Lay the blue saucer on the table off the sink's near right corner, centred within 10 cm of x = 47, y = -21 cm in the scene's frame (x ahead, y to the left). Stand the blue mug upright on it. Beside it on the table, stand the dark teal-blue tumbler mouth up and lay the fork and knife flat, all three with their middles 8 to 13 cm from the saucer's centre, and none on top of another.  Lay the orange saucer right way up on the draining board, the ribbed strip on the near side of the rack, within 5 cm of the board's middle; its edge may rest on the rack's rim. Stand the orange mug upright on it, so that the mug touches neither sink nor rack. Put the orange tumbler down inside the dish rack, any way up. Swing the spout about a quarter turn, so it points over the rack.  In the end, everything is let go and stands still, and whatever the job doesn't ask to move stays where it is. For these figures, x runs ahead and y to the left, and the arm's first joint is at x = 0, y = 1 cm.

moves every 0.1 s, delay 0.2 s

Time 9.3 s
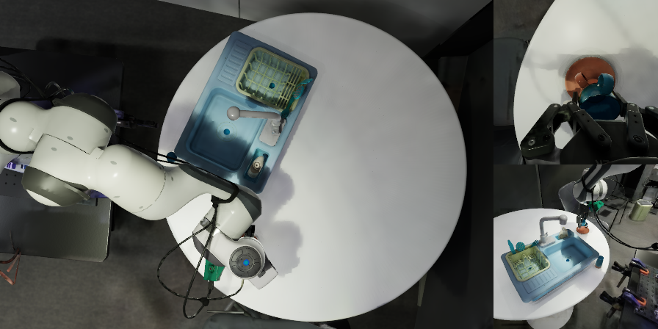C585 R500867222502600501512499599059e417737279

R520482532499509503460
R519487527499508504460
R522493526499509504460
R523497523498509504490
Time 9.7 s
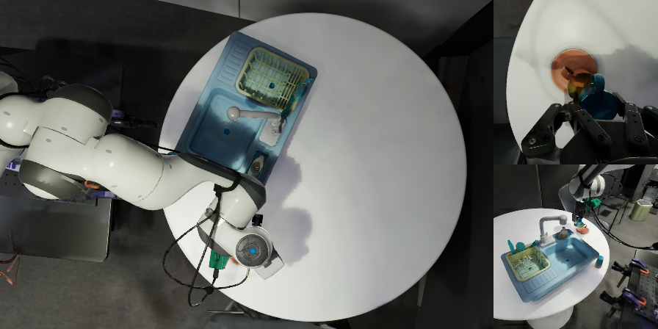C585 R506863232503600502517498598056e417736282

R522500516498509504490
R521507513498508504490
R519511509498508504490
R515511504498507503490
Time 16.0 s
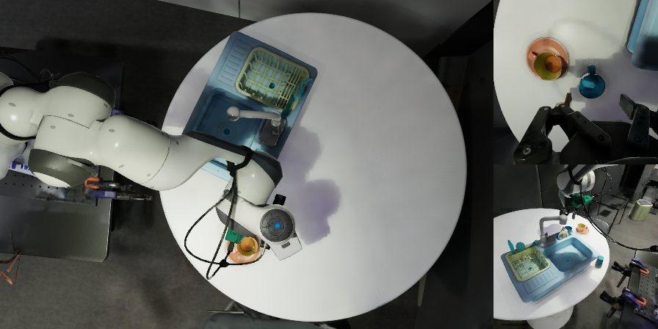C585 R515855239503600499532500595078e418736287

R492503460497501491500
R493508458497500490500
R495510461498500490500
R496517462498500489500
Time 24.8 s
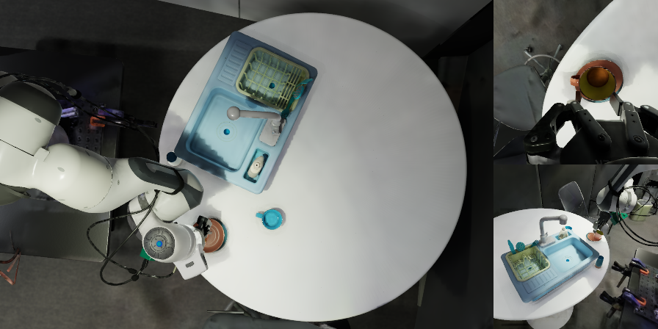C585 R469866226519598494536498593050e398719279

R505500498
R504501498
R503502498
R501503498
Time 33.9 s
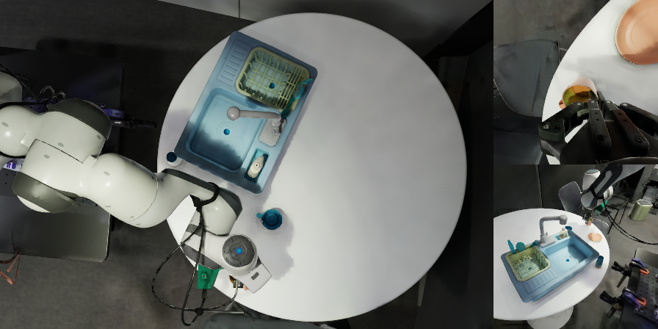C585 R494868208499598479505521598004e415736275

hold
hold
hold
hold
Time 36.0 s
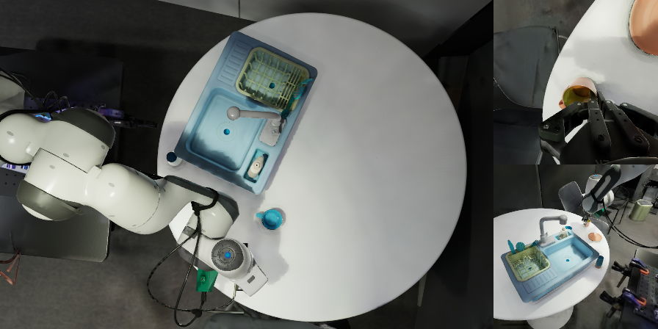C585 R498873206511597479507520598004e416739271

R501500502501500496496
R500500503501501497496
R500500503501501497496
R499500503501500497496
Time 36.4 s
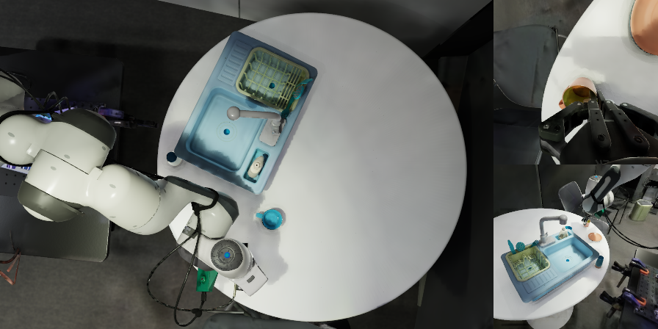C585 R498873206512597480507520598004e416739271

R498500502
R497500502
R496500503
R496500503
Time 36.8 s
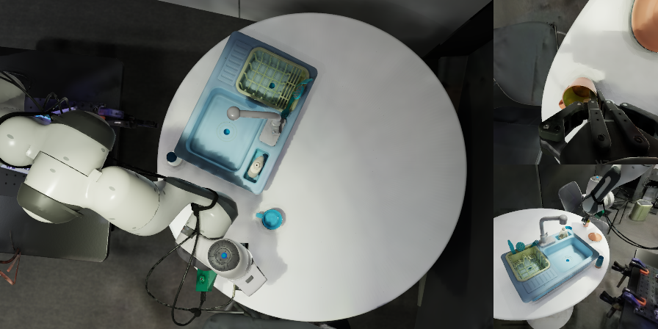C585 R499874206515597480507519598004e416739270

R496500503
R497500503
R498500502
hold
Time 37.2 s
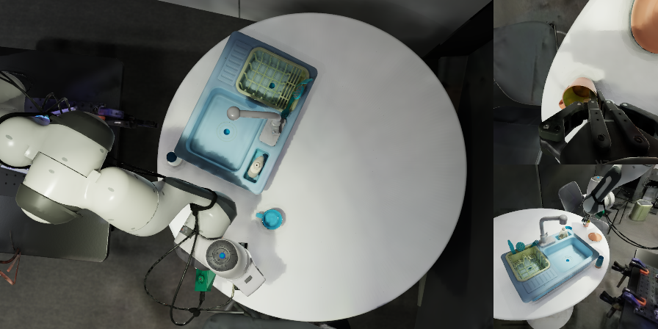C585 R498873206515597480507519598004e415739270

hold
hold
hold
R500500500501500501540
R500500500500500501540
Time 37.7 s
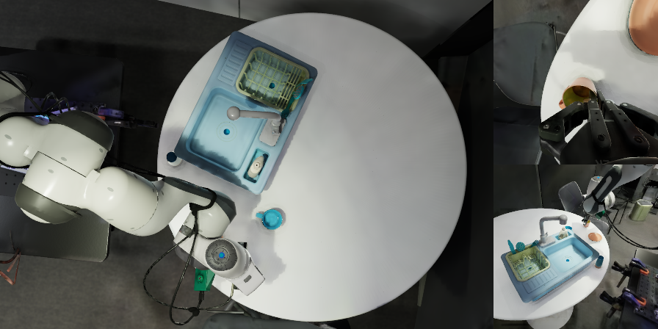C585 R498874207515597480507519598004e415738270

R500500500500500501540
R502498499500500500536
R503497498500500500527
R503497498500500500519
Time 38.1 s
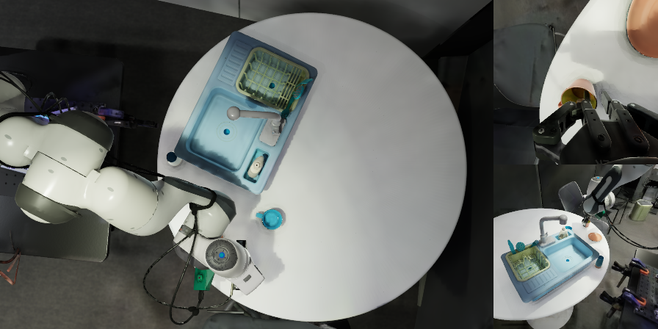C585 R497874207514597481507518598031e415738270

R503497498500500500510
R503497498
R503498498
R502499498
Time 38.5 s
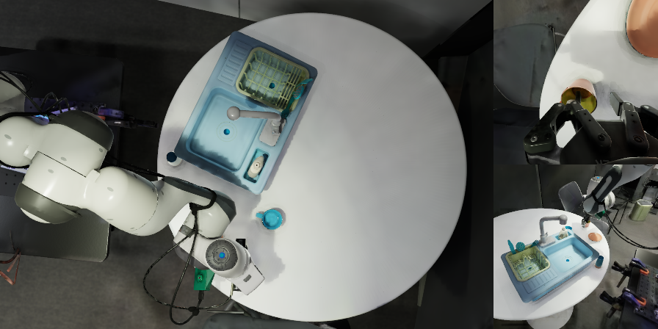C585 R497874207514597481507518598050e415738270

hold
hold
hold
hold
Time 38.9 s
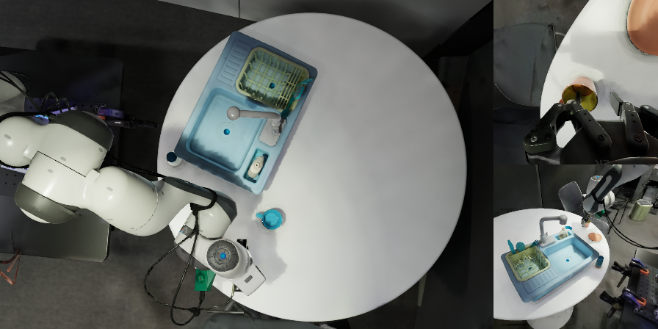C585 R498873207514597481507518598050e415738270

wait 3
R500494500
R499488501
R498477503
R497468504
R495467505500501499500
R493470507
R487478514502502498500
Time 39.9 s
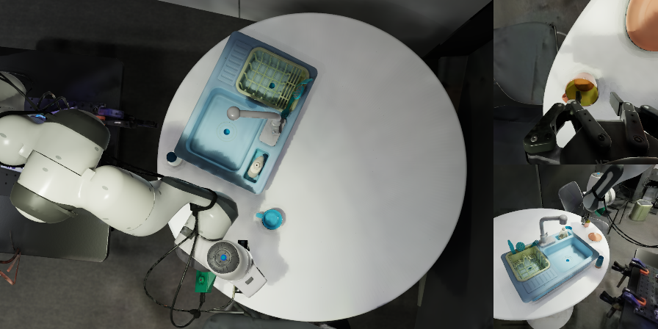C585 R499867206515597481507518598050e413735271

R482485521504504497500
R476494533506505494500
R474500542507506492500
R473508543508506490500
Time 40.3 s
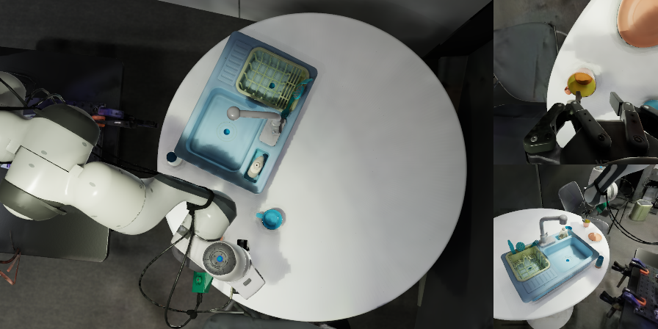C585 R497862210516597484511514598050e409731272

R473513539507506490500
R478510527505505492500
R482512517503504493500
R487512512503504493500
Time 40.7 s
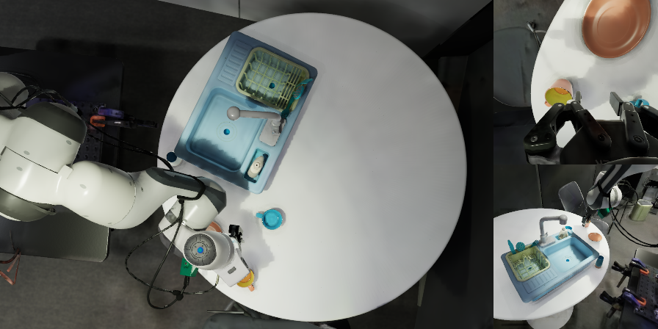C585 R492866221524597492518504598050e405728271

R491509508502503494500
R493512504501503496500
R495513501499502498500
R497515501
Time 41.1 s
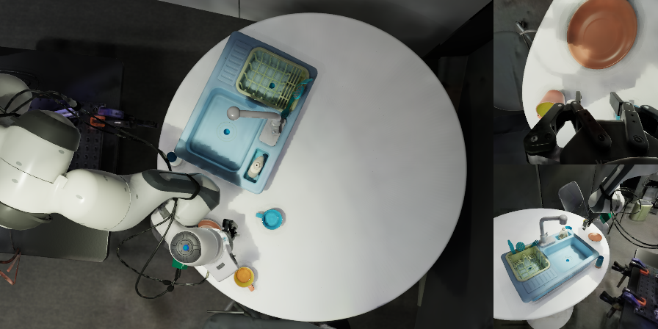C585 R490869224528596495521499598050e404728268

R498516502
R499514501
R499513500
R500512500
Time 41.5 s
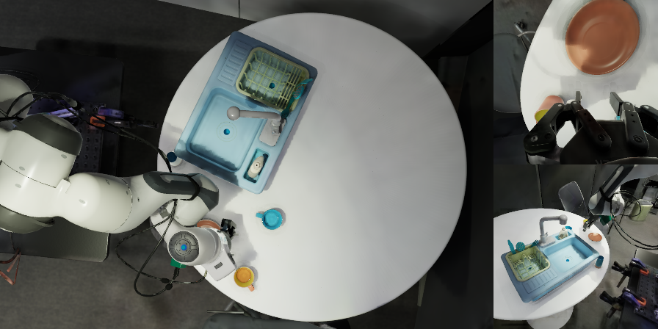C585 R489873224528596495521499598050e405729266

R501512499
R501509499
R501507498
R502505498
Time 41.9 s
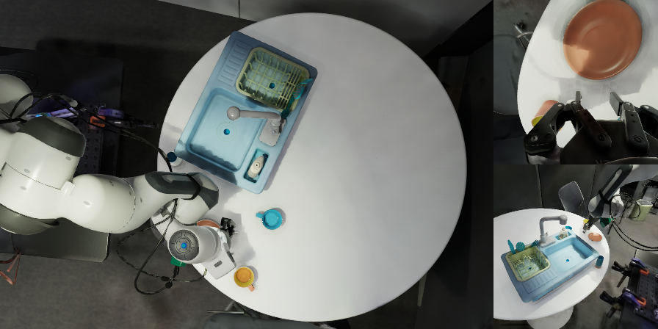C585 R489875225528596494521500598050e406730266

R502504498
R502503498
R502503498
R501503498
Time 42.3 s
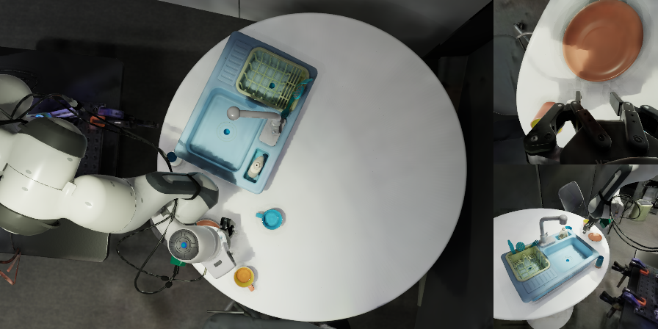C585 R489875225528596494522500598050e406731265

R501503499
hold
hold
hold
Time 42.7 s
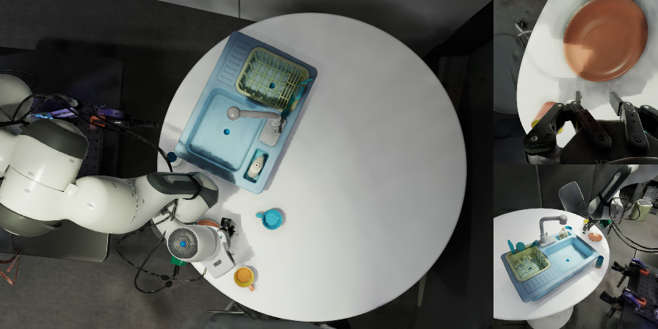C585 R489877224529595493522501598050e406732265

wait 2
R496498501
R492498502
R487497503
R483497505
R479496506
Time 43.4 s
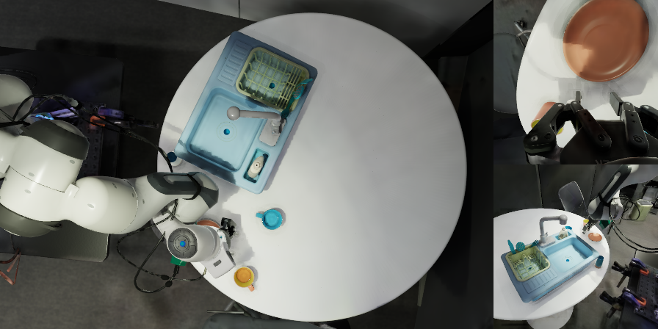C585 R489877224530595493522500598050e406732264

R477494507
R476492508
R476490508
R476490508
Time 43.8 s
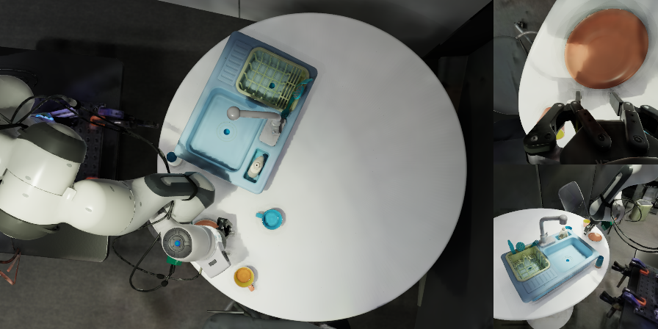C585 R485878224530595493522500598050e405731263

R476490509
R475490509
R475490509
R475490508
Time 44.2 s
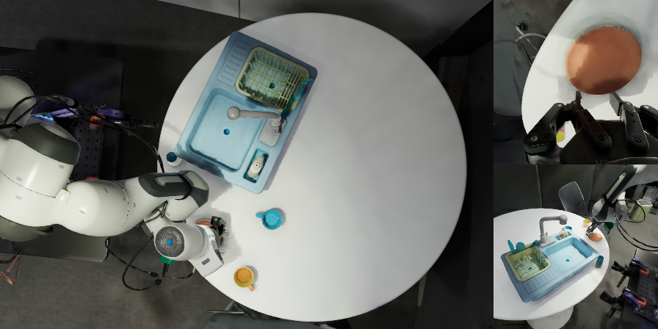C585 R481877225530595493522500598050e402729263

R475491508
R475491508
R475491508
R475491508
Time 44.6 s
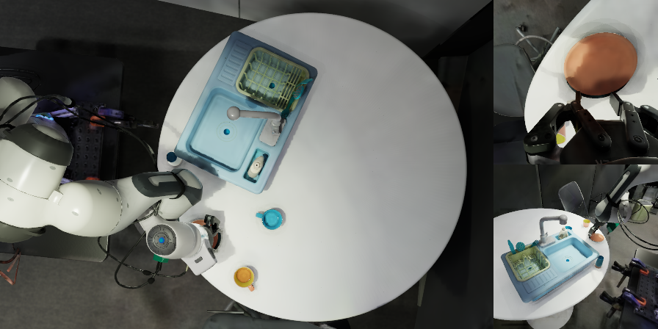C585 R477876226530595493522500598050e400727262

R475490508
R475490508
R475490508
R478486507501500502500
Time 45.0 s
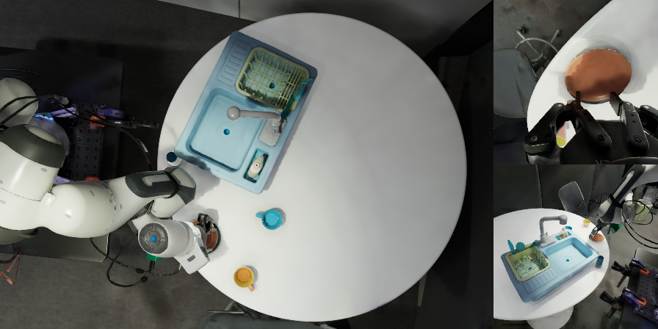C585 R472875227530595493522500598050e397726262

R480481507503500505500
R484473506505500508500
R487465506506500512500
R490469505505500510500
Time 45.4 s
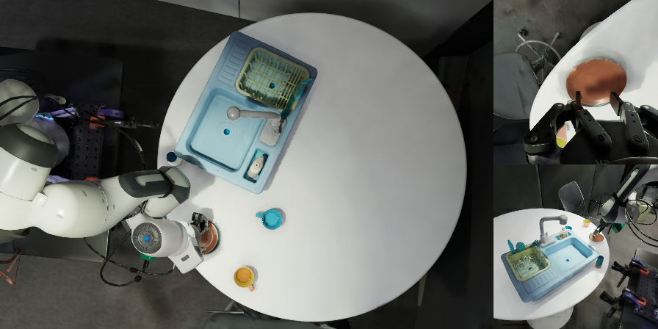C585 R469873228528596495522498598050e394723263

R495476505503501507500
R494486505501501504500
R492495504501502504500
R491498503501502504500
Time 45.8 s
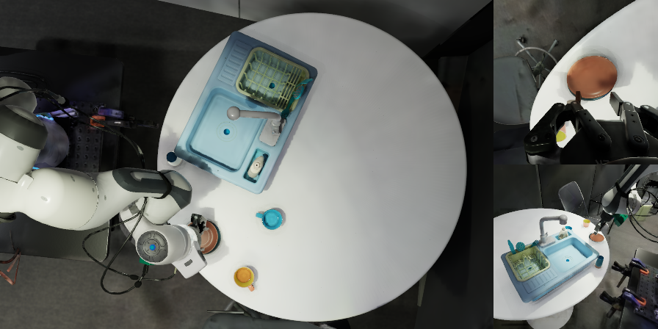C585 R469866229523597499520496598050e392718269

R491498503501502503500
R494497503
R496496503
R497496502
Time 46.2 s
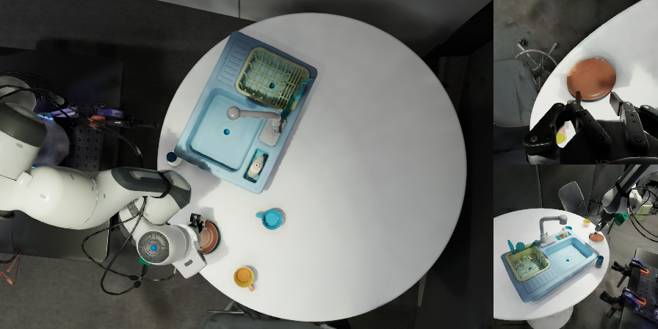C585 R467866229520598500521496598050e391718270

R497497502
R497499501
R498500501
hold
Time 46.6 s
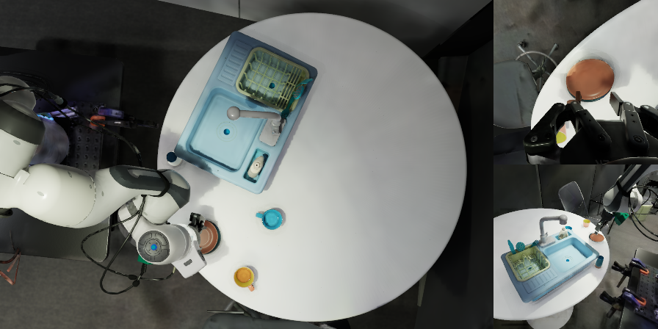C585 R467865229520598500522496597050e391717271

hold
hold
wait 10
R500501499501502500464
R498501499503504501464
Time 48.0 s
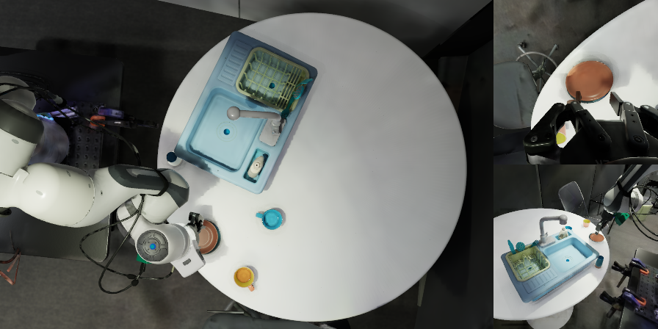C585 R466865230520598500522496597050e391717271

R496502498507507501467
R493503498510510502476
R490502497513514502485
R490502498516517502494
